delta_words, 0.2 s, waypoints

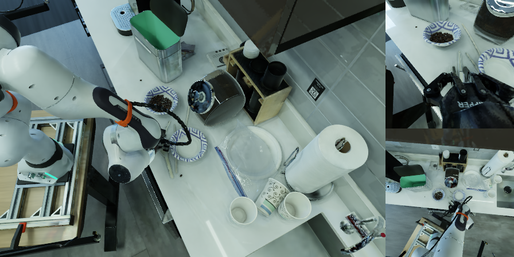R -133 971 469, 23 68 70, 95 2 -33, 28. Camera 988, 0 89 46, 100 0 0

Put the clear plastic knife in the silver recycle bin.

R right 3 down 4 away 2 cw 1 tipright 1 close 1
